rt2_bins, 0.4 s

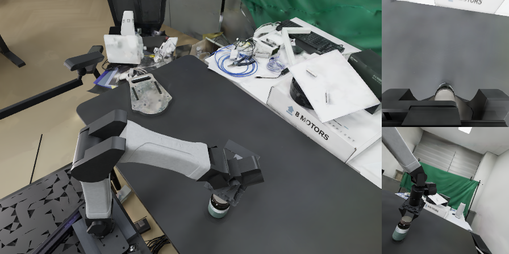R 330 -153 130, 49 21 -85, 30 -95 -6, 50. Camera 28 -381 862, 40 51 -76, 79 -62 0

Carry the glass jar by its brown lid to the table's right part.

0 127 120 117 128 127 126 229
